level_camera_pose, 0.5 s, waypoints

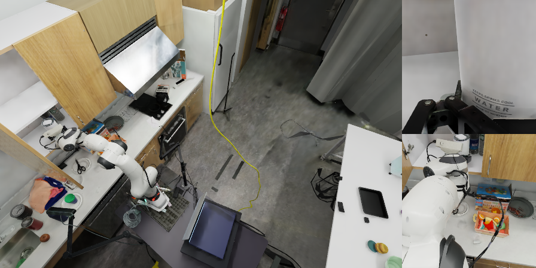R -1190 1305 977, -72 24 65, 67 0 74, 81. Camera 1871, 0 81 58, 100 0 0
R203826494428524565567500574081

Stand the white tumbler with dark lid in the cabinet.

R203826494429525566568500573088
